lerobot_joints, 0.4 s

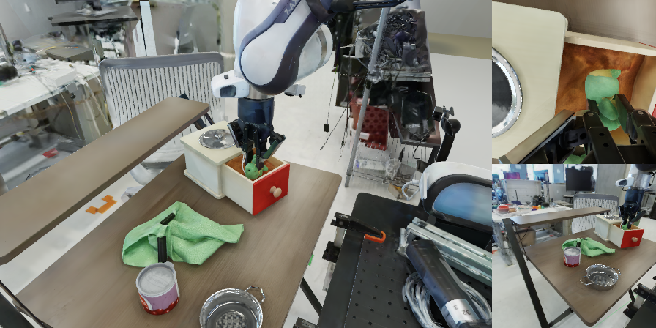R joints -22 27 8 -119 -6 147 -90, 570 -136 103, 0 0 -100, -99 16 0, 25. Camera 290 433 528, 39 -73 -56, -88 -47 0
{"j1.pos": -21.5, "j2.pos": 27.2, "j3.pos": 7.7, "j4.pos": -119.3, "j5.pos": -6.4, "j6.pos": 146.9, "j7.pos": -89.6, "grip.pos": 28}

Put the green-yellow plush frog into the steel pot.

{"j1.pos": -21.7, "j2.pos": 25.3, "j3.pos": 8.0, "j4.pos": -119.3, "j5.pos": -5.9, "j6.pos": 145.0, "j7.pos": -89.9, "grip.pos": 0}
